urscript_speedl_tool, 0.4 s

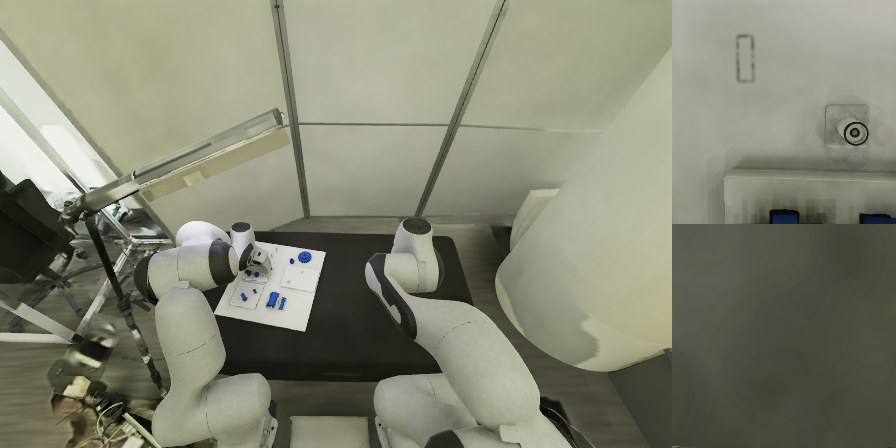R 196 809 458, 0 100 1, 100 0 5, 78. L -387 1085 667, -11 99 -7, 98 9 -19, 9. Camera 1116, 0 75 66, 100 0 0

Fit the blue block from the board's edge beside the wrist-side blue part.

speedl(in_tool([0.000, 0.000, 0.000, 0.00, 0.00, 0.00]), a=5) # right
rq_move(0) # right
speedl(in_tool([-0.008, -0.007, 0.007, -0.13, 0.14, 0.01]), a=5) # left
rq_move(255) # left
